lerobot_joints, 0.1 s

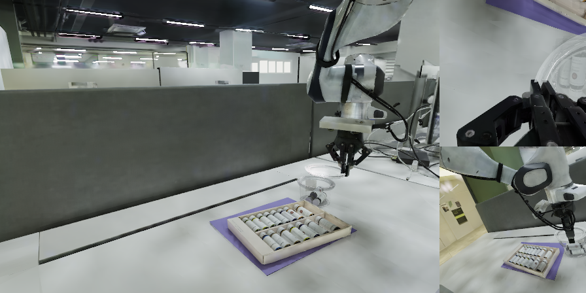R joints 23 48 -52 -110 52 131 19, 555 -258 130, 1 3 -100, 98 22 2, 3. Camera 145 492 404, 81 -54 -23, -56 -83 -2
{"j1.pos": 22.7, "j2.pos": 48.1, "j3.pos": -51.7, "j4.pos": -110.0, "j5.pos": 52.0, "j6.pos": 131.0, "j7.pos": 19.1, "grip.pos": 4}

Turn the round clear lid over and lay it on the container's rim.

{"j1.pos": 22.2, "j2.pos": 52.8, "j3.pos": -49.9, "j4.pos": -108.3, "j5.pos": 54.7, "j6.pos": 133.2, "j7.pos": 20.9, "grip.pos": 0}
